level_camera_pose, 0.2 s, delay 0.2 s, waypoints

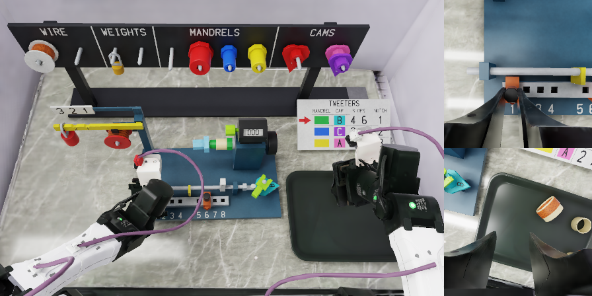R 304 760 298, -18 76 62, 96 -1 29, 47. L -155 883 309, -2 67 74, 100 0 3, 18. Camera 951, 2 89 46, 100 -3 0
R576690324482576562596499529047 L461721327498567574600500503018

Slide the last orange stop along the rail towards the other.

R576690324482577561596499529046 L461718327498567574600500503000
